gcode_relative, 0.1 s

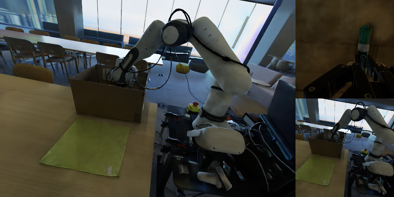R 598 -249 36, -1 0 -100, -7 100 0, 17. Camera 342 579 585, 4 -86 -50, -98 -13 14

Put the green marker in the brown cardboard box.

G91 G1 X0.0 Y0.0 Z0.0 A0.0 B0.0 C0.0 S5.4
